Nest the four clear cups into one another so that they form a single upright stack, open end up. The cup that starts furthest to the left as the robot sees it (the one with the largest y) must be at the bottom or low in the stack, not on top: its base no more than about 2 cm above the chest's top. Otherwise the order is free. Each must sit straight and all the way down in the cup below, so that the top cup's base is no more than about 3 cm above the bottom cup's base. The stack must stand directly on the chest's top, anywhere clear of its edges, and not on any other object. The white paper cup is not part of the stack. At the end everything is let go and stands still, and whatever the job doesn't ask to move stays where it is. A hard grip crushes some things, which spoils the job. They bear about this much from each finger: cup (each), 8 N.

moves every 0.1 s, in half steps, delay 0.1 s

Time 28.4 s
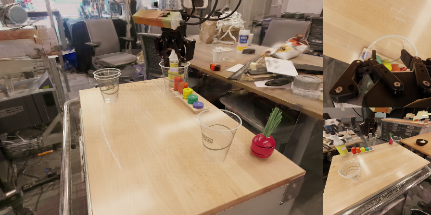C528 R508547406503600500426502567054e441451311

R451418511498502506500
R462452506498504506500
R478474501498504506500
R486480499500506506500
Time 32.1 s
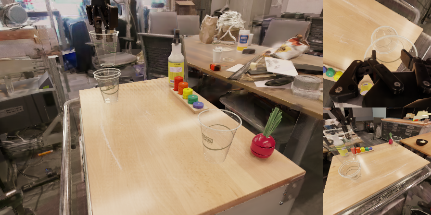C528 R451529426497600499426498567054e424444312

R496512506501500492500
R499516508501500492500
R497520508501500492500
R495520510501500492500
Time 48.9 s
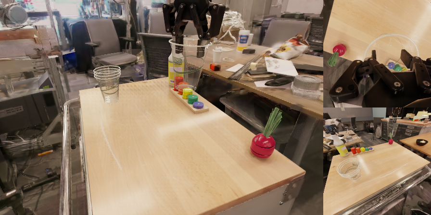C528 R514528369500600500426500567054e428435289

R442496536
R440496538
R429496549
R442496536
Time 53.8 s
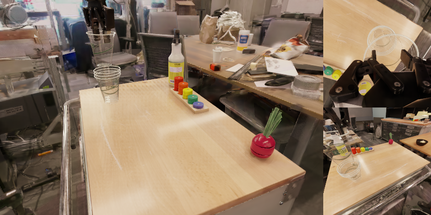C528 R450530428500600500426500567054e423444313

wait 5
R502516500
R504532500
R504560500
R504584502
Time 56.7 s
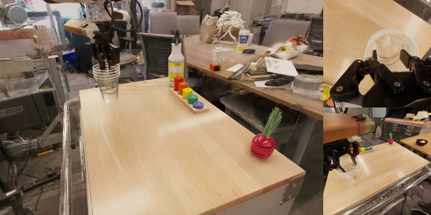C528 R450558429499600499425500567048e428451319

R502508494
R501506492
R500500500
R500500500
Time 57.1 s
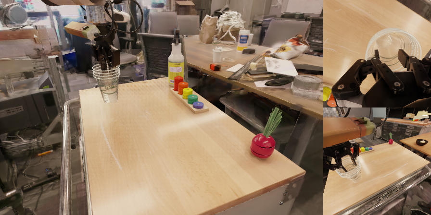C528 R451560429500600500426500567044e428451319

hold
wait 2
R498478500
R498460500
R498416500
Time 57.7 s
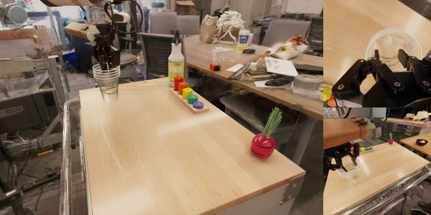C528 R451559429500600500426500567044e427450319

R498378498
R496360496
R494356496
R490386497496500504540
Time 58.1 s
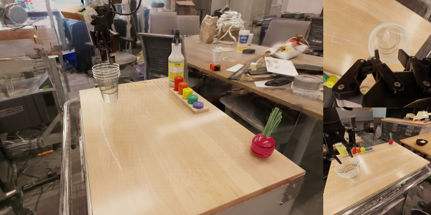C528 R452545429502600501426501568044e425447316

R488420497496498506540
R488458499496498506538
R488482501497498508529
R488494501497498508520
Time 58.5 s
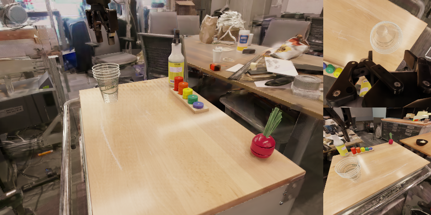C528 R452532429503600501427502568076e423444313

R490496501497496508510
R490496503496496506500
R490494503496496506500
R492494505498496506500
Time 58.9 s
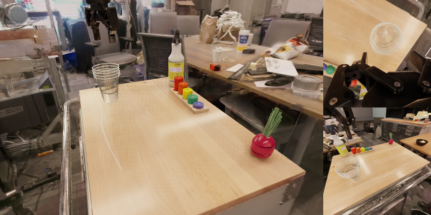C528 R451532428502600500427502568086e423445313

R494496506498496506500
R498500506
R502504504
R504504504
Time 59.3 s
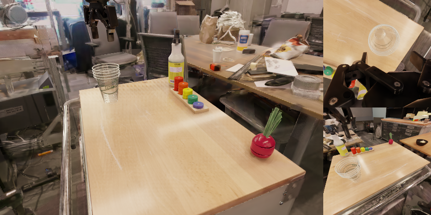C528 R450531429500600500426500567086e424445313

hold
hold
hold
R500498496
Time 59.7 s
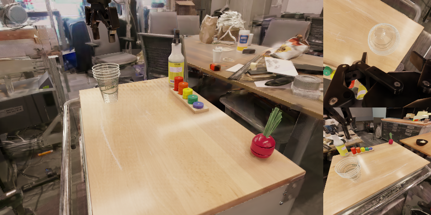C528 R451532430499600500426500567086e424446314

R498498496
R500498496
R500498496
R500498496
R500498496
R500498496
R500498496
R500498496
R500498496
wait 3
R500502496
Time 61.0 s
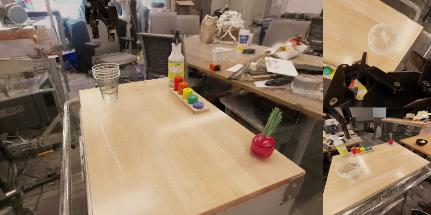C528 R451531429499600500426500567086e424446314

R500504498
R500504498
hold
hold
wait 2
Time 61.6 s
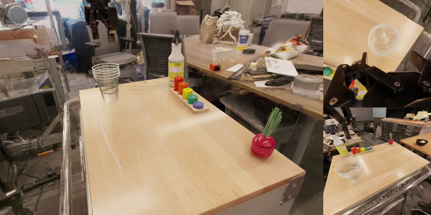C528 R451532429499600499426500567086e424446314

hold
hold
hold
hold
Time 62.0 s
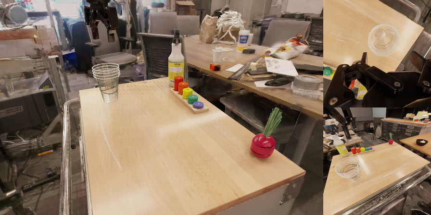C528 R451532429499600499426500567086e424446314

hold
hold
hold
hold
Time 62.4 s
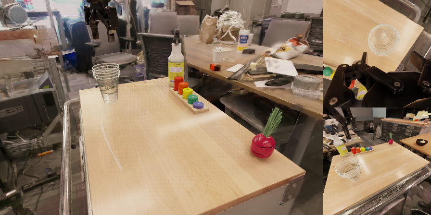C528 R451532429499600499426500567086e424446314

done
